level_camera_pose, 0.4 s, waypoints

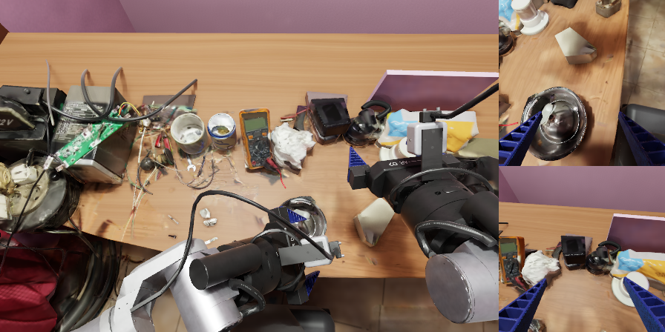R 222 512 206, -11 56 82, 99 1 13, 103. L 100 622 40, 68 70 23, 21 12 -97, 103. Camera 703, -3 95 32, 100 3 0
R555628302489556582599501513103 L525656260568570523521512403103

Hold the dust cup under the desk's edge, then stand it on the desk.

L525659260567570523520512403048
